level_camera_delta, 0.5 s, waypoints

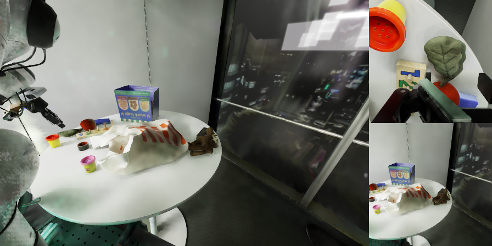R -670 352 660, 29 90 32, -75 1 66, 64. Camera 426, 2 43 90, 100 -4 0

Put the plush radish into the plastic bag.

R515556518499493500500
